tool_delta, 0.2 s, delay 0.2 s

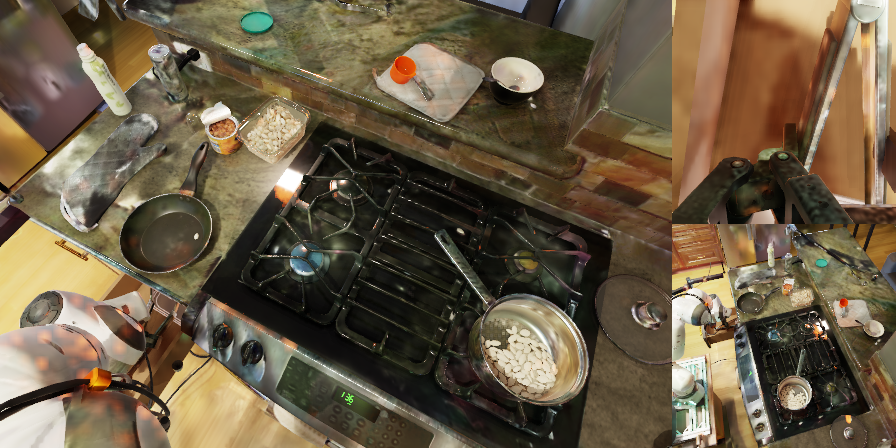R -431 907 164, 2 100 6, -98 0 22, 48. Camera 987, 2 88 47, 100 -3 0

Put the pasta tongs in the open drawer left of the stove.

R465511537501479510460
